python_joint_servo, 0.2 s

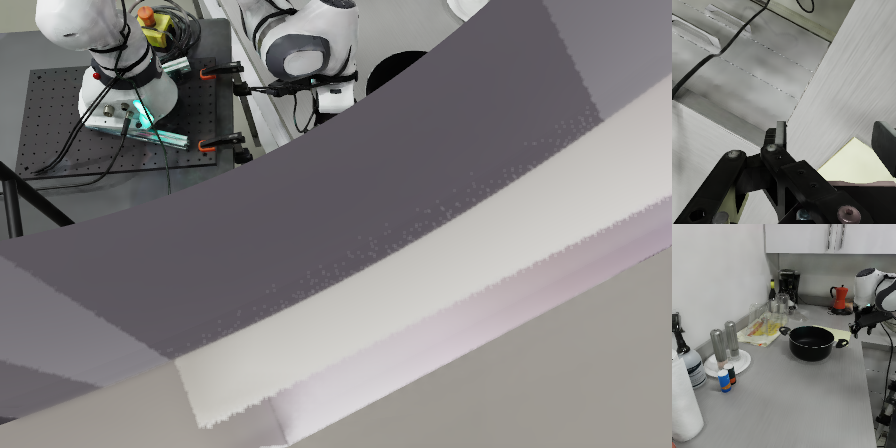R joints -12 12 -12 -145 -44 154 61, 404 -212 119, -8 -33 -94, 69 66 -29, 64. Camera 366 -777 1100, 4 38 -92, 100 -9 0
arm.servo_j([-0.206, 0.205, -0.207, -2.532, -0.760, 2.687, 1.072])
arm.gripper.move(0.064)

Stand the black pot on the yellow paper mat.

arm.servo_j([-0.232, 0.181, -0.143, -2.477, -0.603, 2.630, 0.850])
